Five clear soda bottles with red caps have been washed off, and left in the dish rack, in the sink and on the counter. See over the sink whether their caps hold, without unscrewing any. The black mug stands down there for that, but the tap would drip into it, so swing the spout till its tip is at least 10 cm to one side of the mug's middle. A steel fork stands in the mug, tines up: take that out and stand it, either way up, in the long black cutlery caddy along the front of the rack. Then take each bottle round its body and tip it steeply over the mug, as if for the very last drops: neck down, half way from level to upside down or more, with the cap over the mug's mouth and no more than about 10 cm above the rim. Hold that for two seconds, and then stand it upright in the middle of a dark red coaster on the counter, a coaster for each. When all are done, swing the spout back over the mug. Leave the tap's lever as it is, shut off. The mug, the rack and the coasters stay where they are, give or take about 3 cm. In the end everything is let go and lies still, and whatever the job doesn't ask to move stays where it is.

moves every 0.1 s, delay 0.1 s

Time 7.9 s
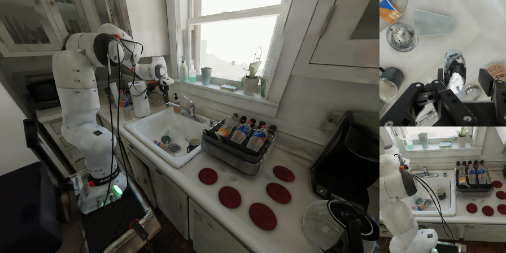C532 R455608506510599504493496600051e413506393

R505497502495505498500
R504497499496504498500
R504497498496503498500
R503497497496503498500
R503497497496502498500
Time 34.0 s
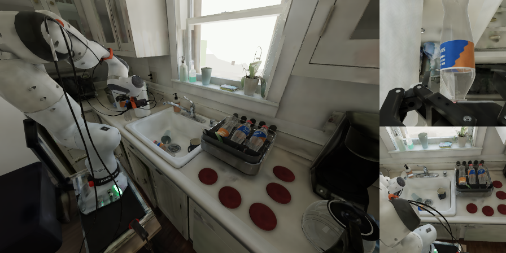C532 R379592491443553563426500433084e394498353

R475522524
R472527532
R472529538
R478526537
R483522535
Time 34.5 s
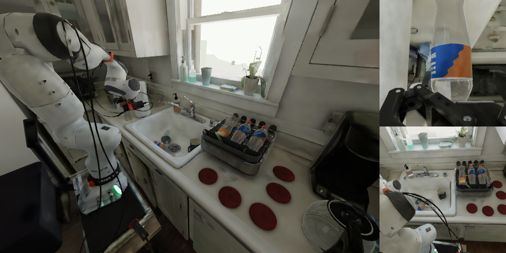C532 R369598496442552562427499432084e394498361

R489517529
R492513524
R496509519
R498506514
R499504512
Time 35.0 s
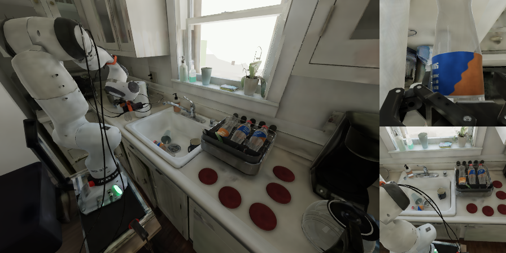C532 R366603501442553562427499432084e395498370

R500503510
R500503509500501499460
R499503509500501499460
R499503508500501499460
R499503506500500500460
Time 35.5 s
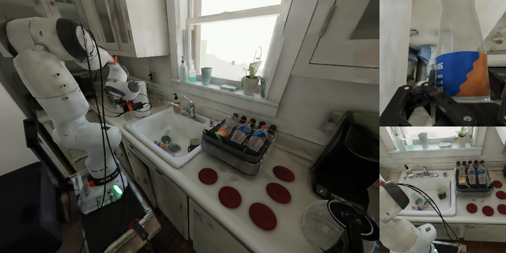C532 R366602503442553562426500432067e395499372

R500503503500500500460
R501503501500500500460
R502503499500500499460
R502503498
R502503498
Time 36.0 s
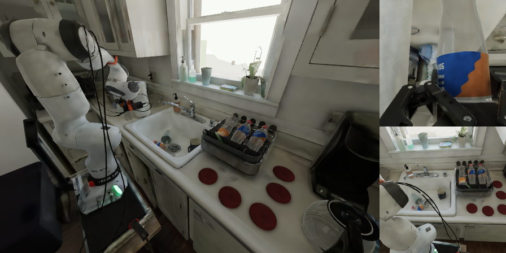C532 R366602504442552563426500432065e395499372

R502503498
R502503498
R502499498
R503495497
R503483497
R504471496
R504454494499498499490
R503439492498497499490
R511443481496495496490
R518454469493493493490
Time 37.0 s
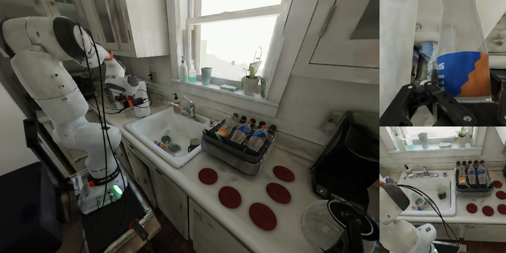C532 R368593505444557560429504430065e394498368

R527473462489491489490
R534489457486491487490
R540504458482491485490
R543513460480492483490
R548521464478493482490
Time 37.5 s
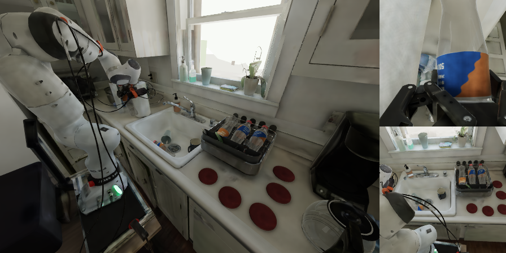C532 R379590496449573546439507421065e393498359

R550523470478494481490
R553527475477495480490
R554531479476495479490
R556535480476496479490
R557537481476497478490
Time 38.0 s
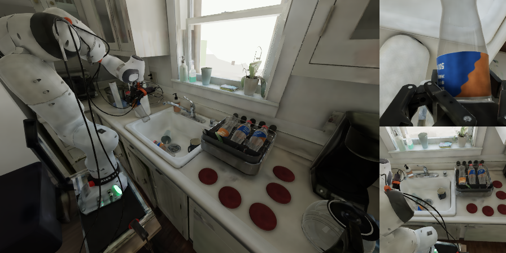C532 R400603485471594518450501413065e395498365

R558537480477497478490
R559536479477498477490
R560534477478498475490
R561533476480499474490
R562530475481499473490
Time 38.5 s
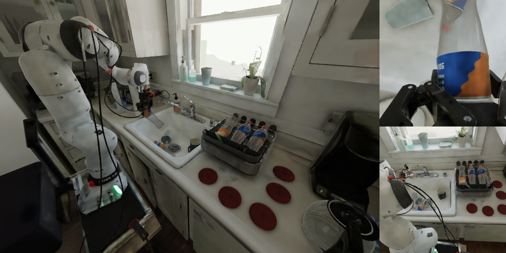C532 R421620477500600491457492410065e401500378

R563528473482499472490
R565524473484499471490
R567521473485499470490
R570517474487498469490
R573513475488498468490
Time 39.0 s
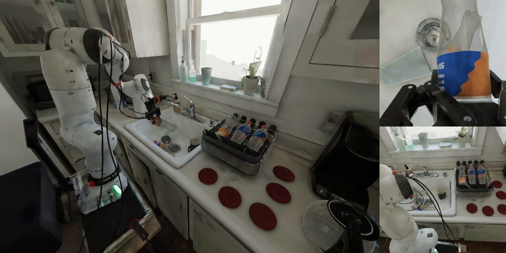C532 R440632468531592474462487409065e406503388

R577509476489498467490
R578505477490498466490
R581500479491497465490
R583495481493497465490
R586490483494497465490
